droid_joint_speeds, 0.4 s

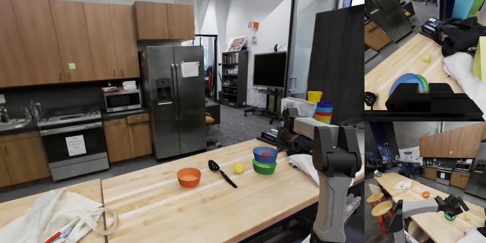R joints -35 98 90 -34 -2 15, 387 -251 121, 63 -40 -66, -68 -70 -22, 0. Camera -213 547 572, 87 -41 -29, -44 -90 -6

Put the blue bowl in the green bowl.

[-0.01, -0.01, -0.28, 0.28, -0.01, -0.01, 1.00]
